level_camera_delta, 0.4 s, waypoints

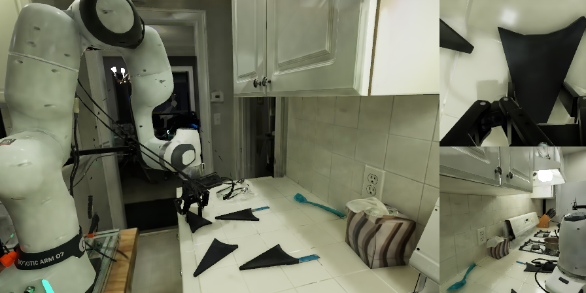R -118 450 755, -1 100 1, -83 0 -56, 54. Camera 462, -1 23 97, 100 4 0

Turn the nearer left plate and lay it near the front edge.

R507471507499545500460
